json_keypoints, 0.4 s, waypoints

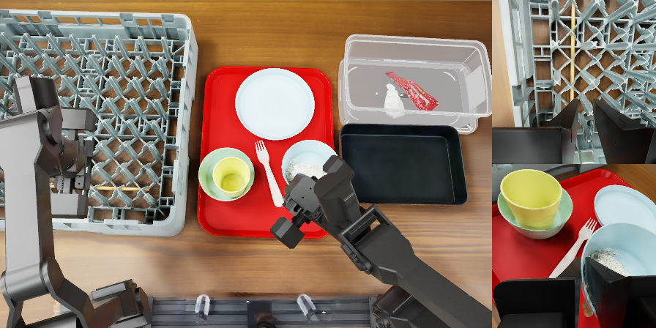R 238 -62 103, 58 46 -67, 74 -65 20, 3. L 254 328 169, 13 8 -99, 99 -2 13, 14. Camera 26 32 900, 31 0 -95, 0 -100 0
{"right": {"points": [168.4, -117.3, 182.8, 230.0, -54.2, 100.6, 247.0, -69.1, 105.2]}, "left": {"points": [238.0, 318.4, 287.9, 270.5, 327.5, 171.5, 236.9, 328.1, 167.1]}}

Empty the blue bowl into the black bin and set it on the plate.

{"right": {"points": [192.9, -160.9, 202.0, 274.6, -109.2, 130.1, 281.6, -127.8, 127.5]}, "left": {"points": [238.2, 318.5, 287.9, 271.3, 327.6, 171.6, 236.4, 328.1, 167.0]}}
